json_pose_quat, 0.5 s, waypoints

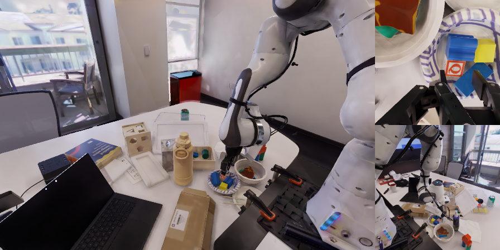R 399 -45 76, 10 8 -99, -23 97 6, 39. Camera 44 530 667, 65 -60 -48, -67 -74 1
{"arm": {"position": [0.399, -0.045, 0.076], "rotation": [0.053, -0.116, 0.991, 0.036], "gripper": 0.039}}

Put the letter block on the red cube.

{"arm": {"position": [0.400, -0.043, 0.051], "rotation": [0.044, -0.105, 0.993, 0.022]}}
